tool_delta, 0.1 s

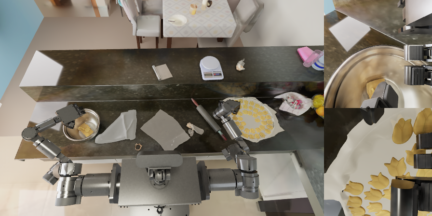R 560 1218 672, 4 95 -31, -96 -5 -28, 61, tips -59 -58 142, -77 -130 143, -50 -144 139, -6 -90 63. L -580 1062 539, -36 93 8, 35 6 93, 23, tips -57 92 119, -58 117 115, -35 143 124, -11 105 33. Camera 1257, 1 86 51, 100 -2 0

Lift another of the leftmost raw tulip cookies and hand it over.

R500502496499498499501t500499500i500501500m500500500r500500500 L497500503500500500502t500500499i500500500m500500500r500500500
